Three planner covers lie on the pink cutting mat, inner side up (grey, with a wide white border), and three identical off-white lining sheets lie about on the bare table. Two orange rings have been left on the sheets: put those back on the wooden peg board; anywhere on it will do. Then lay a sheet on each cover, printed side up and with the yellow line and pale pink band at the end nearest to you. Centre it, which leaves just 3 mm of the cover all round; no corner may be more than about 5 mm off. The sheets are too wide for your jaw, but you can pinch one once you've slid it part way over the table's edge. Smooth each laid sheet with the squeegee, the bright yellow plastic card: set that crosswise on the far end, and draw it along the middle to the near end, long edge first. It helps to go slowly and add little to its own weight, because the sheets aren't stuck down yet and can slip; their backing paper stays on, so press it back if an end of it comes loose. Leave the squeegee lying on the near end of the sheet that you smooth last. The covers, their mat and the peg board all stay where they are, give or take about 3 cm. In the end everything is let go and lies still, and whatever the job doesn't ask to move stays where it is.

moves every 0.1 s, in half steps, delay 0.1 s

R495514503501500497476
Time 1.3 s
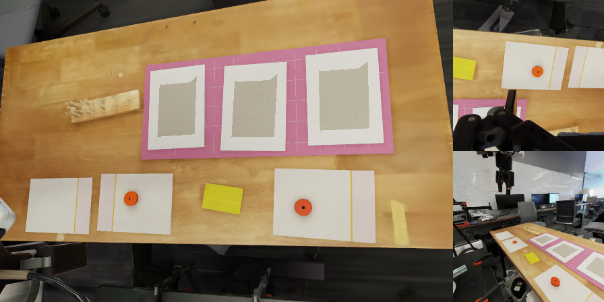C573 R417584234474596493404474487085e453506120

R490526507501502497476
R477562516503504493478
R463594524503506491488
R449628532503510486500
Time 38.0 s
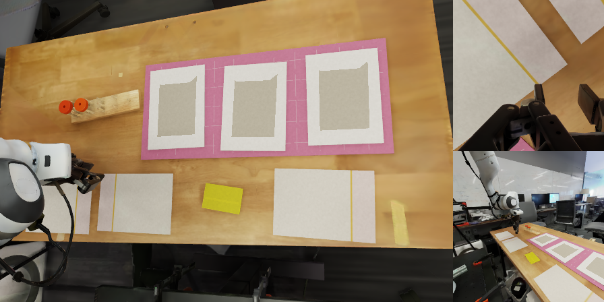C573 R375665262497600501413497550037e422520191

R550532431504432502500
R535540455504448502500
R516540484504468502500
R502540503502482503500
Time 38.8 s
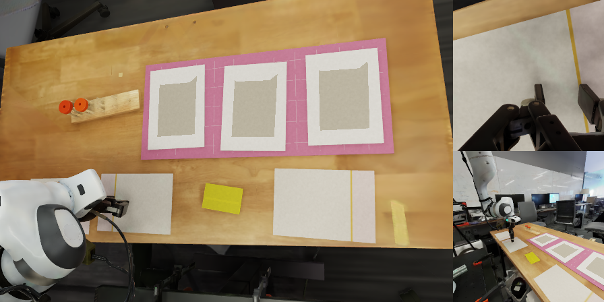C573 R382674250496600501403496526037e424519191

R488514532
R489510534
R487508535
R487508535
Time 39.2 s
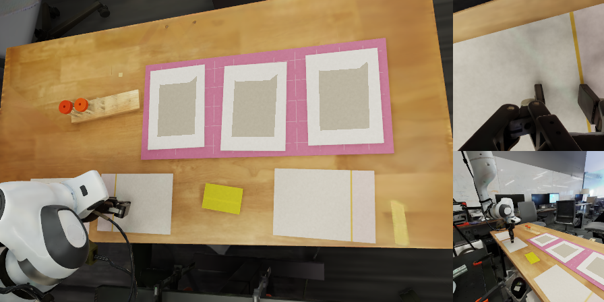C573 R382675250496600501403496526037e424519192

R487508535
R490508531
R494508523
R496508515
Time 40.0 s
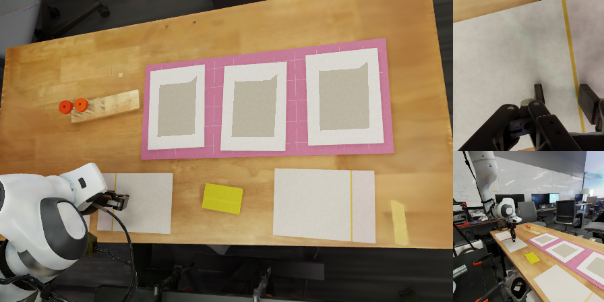C573 R380675254496600502403495524037e424521194

R500508500
R500508500
R500508500
R500508500
R500508500
R500508500
R500508500
R503506501
R504504499
R511502495
R516500492
R524498489
R533496485
R542496479
R548496475
R554496469
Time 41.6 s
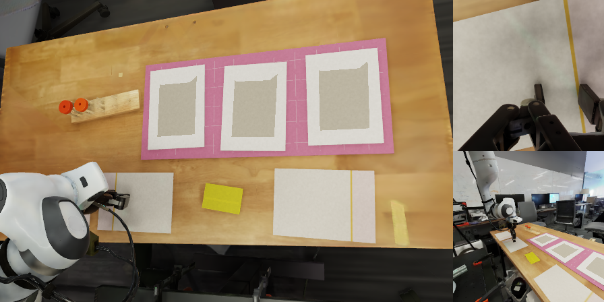C573 R382675255495600502403495524037e424520194

R555496463
R554496459
R555496456
R554498454
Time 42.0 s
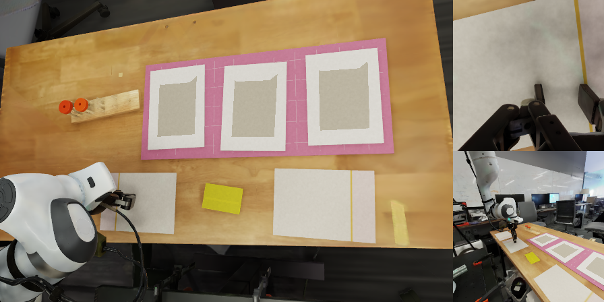C573 R386675254495600503403495524037e426519194

R555498453
R554498452
R556498451
R558498449
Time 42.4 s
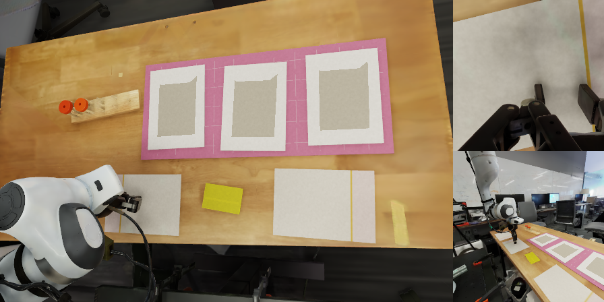C573 R391675253495600503403495524037e428518193

R557498448
R557498448
R557498448
R553498450
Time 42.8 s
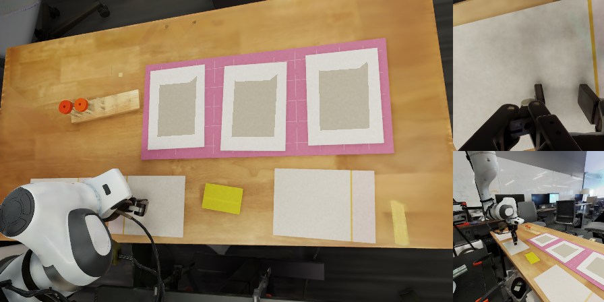C573 R395675251495600503403495523037e430517192

R549498451
R543496452
R535496455
R530496458
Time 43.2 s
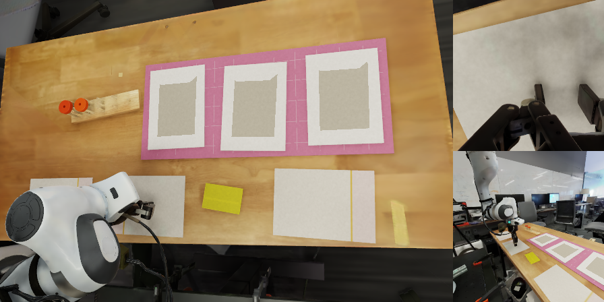C573 R399675249495600503403495523037e431516192

R525496462
R523494463
R522494464
R520494465
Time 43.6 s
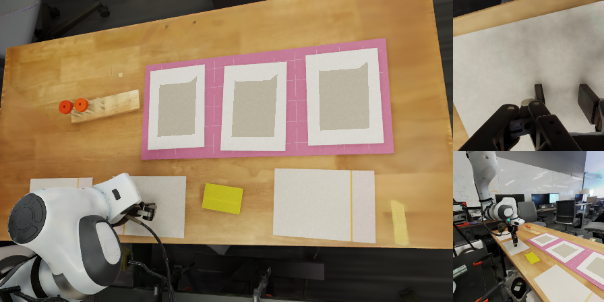C573 R400675248496600503403495523037e432516191

R517494467
R511494476
R501494487
R496494498
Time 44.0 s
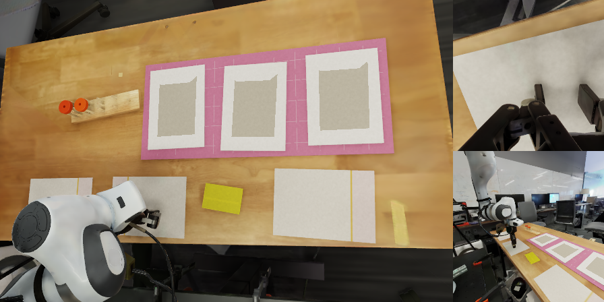C573 R403675243496600501403496524037e433515189

R493494507
R492494513
R493494514
R493496514
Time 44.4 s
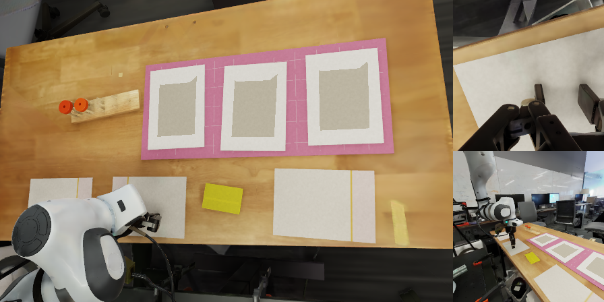C573 R403674243496600501403496524037e433514189

R493498512
R494500509
R496502505
R497502502
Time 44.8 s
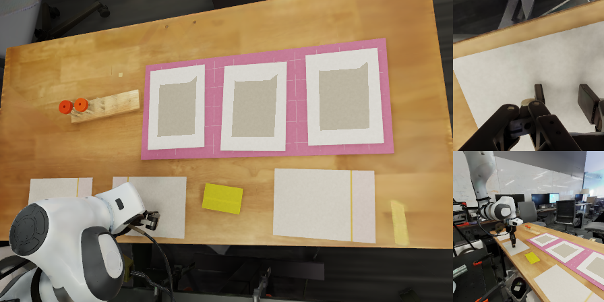C573 R402674244496600502403496524037e433514189

R498504501
R498504501
R499504498
R499504498
R499504498
R499504498
R500504500
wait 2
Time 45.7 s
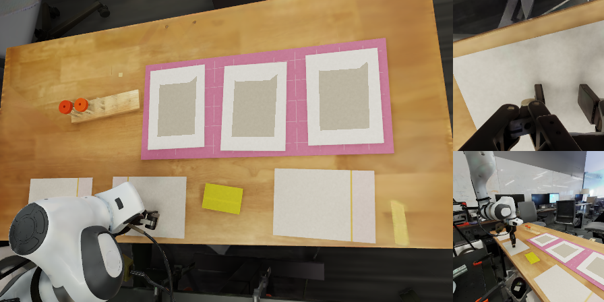C573 R402674244496600501403496524037e433514189

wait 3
R502494499
R502490499
R498474504
R494460506
R479448519
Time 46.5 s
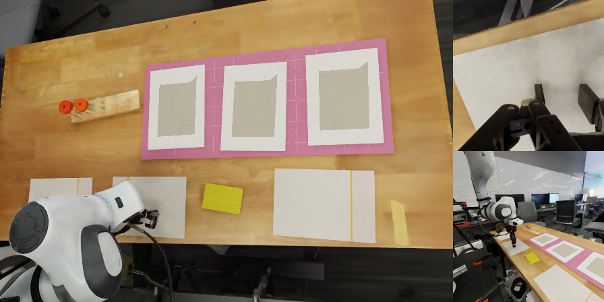C573 R401673246496600502403495525037e433514188

R464442529
R448456542
R439472548
R446500541
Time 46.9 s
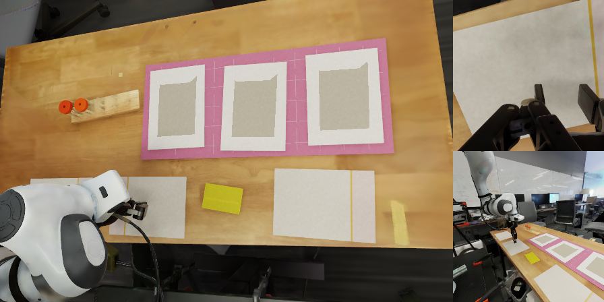C573 R395667251495600503403495523037e432513187

R456524534
R475544519
R491554511
R500548507
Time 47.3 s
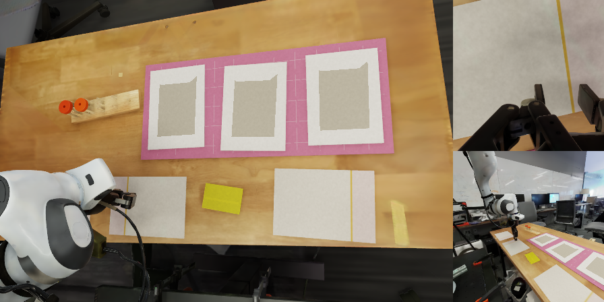C573 R389670255495600501403495522037e429516190

R503538508
R501524509
R501516509
R500508507
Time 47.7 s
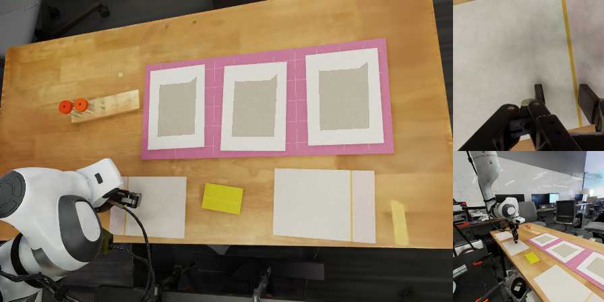C573 R389675255495600500403496523037e428519194

R500504507
R500504507
R500504507
R500504507
R502504506
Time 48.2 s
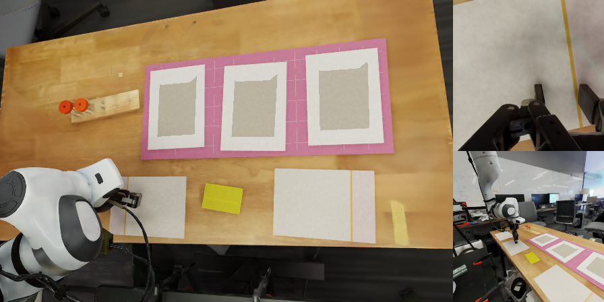C573 R389675255495600500403495524037e427519194

R502506506
R502504503
R502504503
R502504503
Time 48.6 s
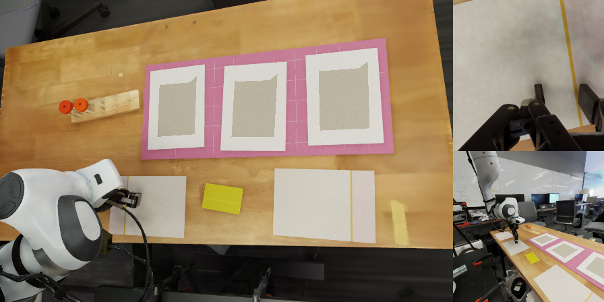C573 R389675255496600501403496525037e427520194

R502504503
R502504503
R504504502
R504504502
R504504502
R504504502
R504504499
R505504497
R507502488
R508502480
R512500471
R516500463
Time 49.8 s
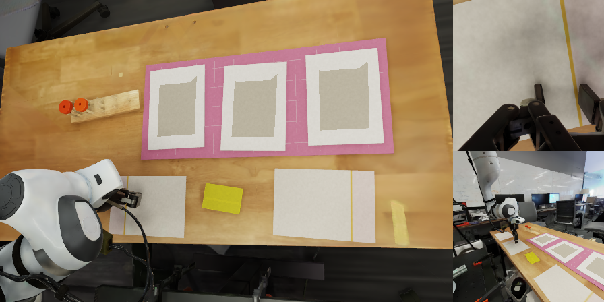C573 R389675255495600502403495524037e427519194

R519500453
R523500444
R526500435
R532500426493498497500
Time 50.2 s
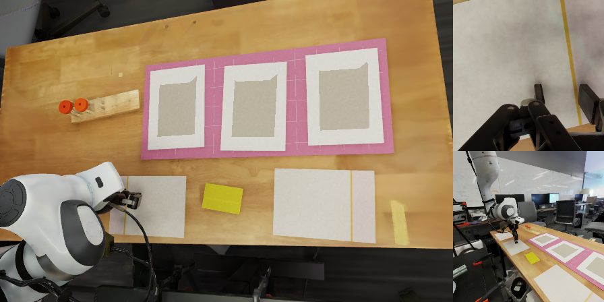C573 R389675255494600505403493524037e428519193

R535500419493498497500
R535500416492500496500
R536500413492500496500
R536500413492500496500
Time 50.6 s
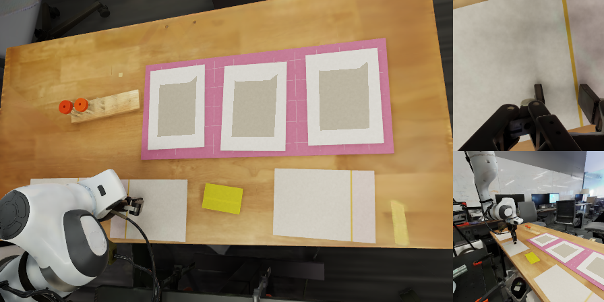C573 R391675251494600505403493524037e428518192

R535500416492500496500
R536500418492500496500
R536500418492500496500
R538498420492500496500
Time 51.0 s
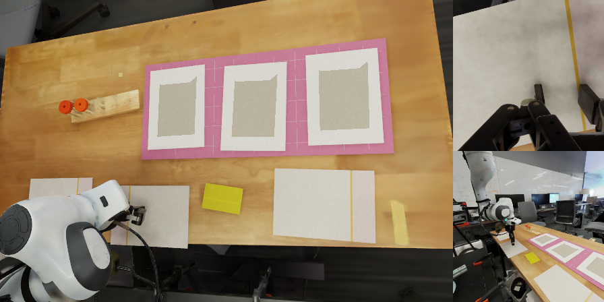C573 R393675246494600505403493524037e428516190

R536498421492500496500
R535498423492500496500
R533498430492500496500
R530498437493502497500
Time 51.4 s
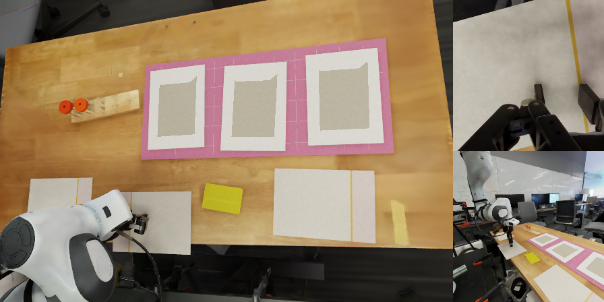C573 R395675241494600505403493523037e429515188

R527498446493502497500
R524498450493502497500
R522498454493500497500
R522498457493500497500
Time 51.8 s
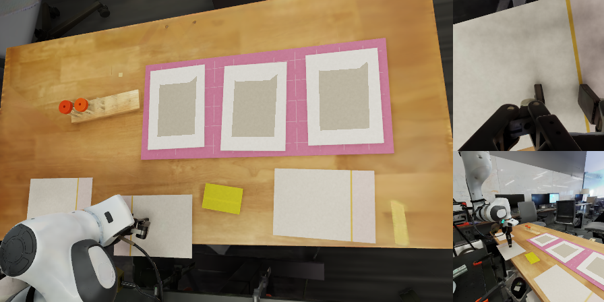C573 R395675239494600505403493523037e429514188

R520498458492500496500
R520498458492500496500
R519498461493500497500
R513498469493500497500
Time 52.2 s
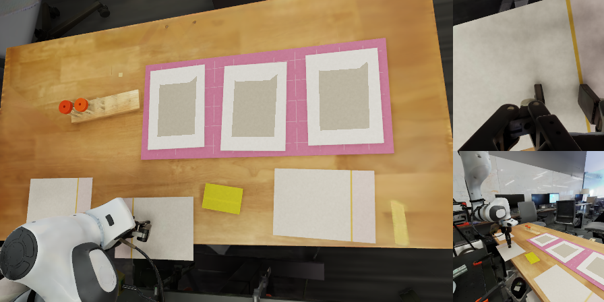C573 R397675237495600504403494523037e430514187

R510496479
R504496485
R504496488
R501496494
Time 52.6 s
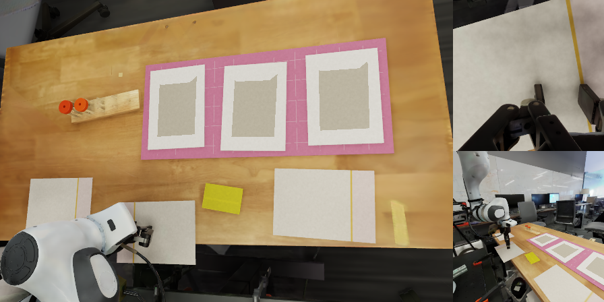C573 R398675234496600502403496523037e430513186

R500496500
R499496506
R498496508
R498496508
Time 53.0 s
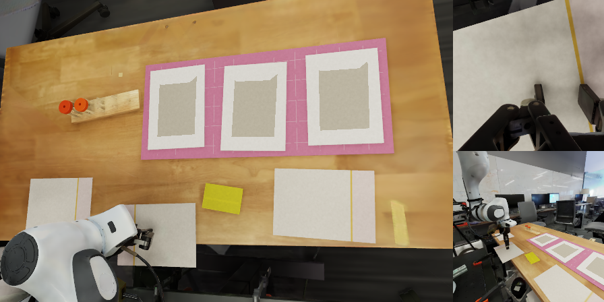C573 R398675233496600501403496524037e430513185

R498496508
R498496508
R498496508
R498496508
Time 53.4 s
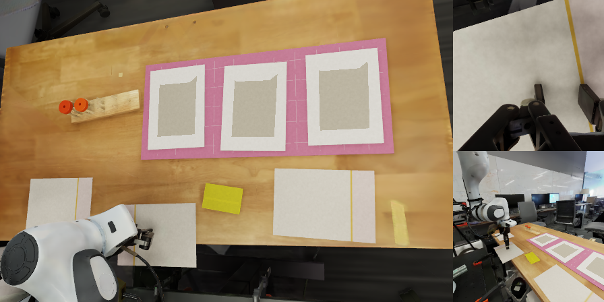C573 R398675233496600501403496524037e430513185

R498496508
R497498507
R496498505
R498500504
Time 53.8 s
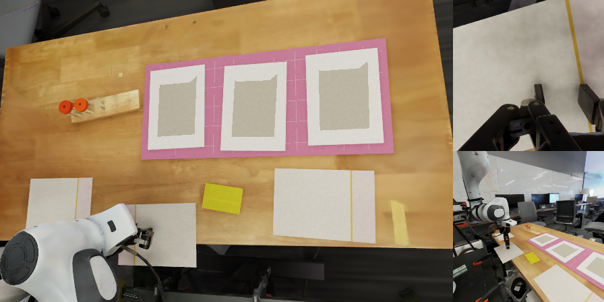C573 R398674234496600501403495524037e431513185

R498500504
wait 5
R501502497
R499502496
R500502493
R501502487
R501502487
R502502484
R502502484
R500502486
R501500487
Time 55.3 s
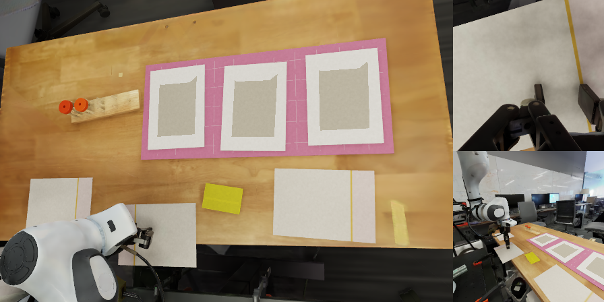C573 R398674234496600501403496524037e431513185

R499500488
R499500491
R498498494
hold
